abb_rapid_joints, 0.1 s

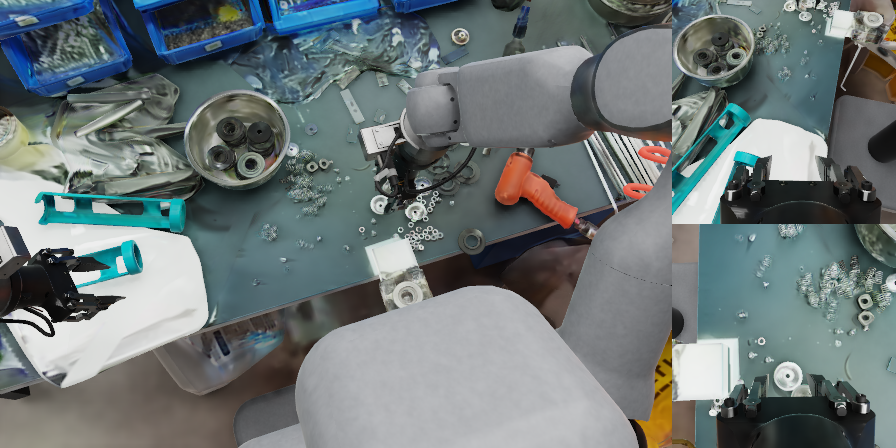R joints -106 -67 42 109 77 -8 -30, 409 -168 33, 0 21 -98, 100 -1 0, 43. L joints 64 38 -22 -115 -71 11 54, 356 256 187, 10 -46 -88, -97 -23 1, 49. Camera 59 27 1076, 30 -10 -95, -31 -95 0
T_ROB_R: MoveAbsJ [-105.7,-66.6,42.4,108.5,76.9,-8.1,-30.3], vmax, fine, tool0;
T_ROB_R: g_MoveTo 42.6;
T_ROB_L: MoveAbsJ [63.5,37.7,-22.0,-115.3,-70.9,11.4,53.9], vmax, fine, tool0;
T_ROB_L: g_MoveTo 48.8;

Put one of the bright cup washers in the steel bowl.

T_ROB_R: MoveAbsJ [-106.0,-66.5,42.3,108.5,76.8,-8.0,-30.0], vmax, fine, tool0;
T_ROB_R: g_MoveTo 43.3;
T_ROB_L: g_MoveTo 50.1;
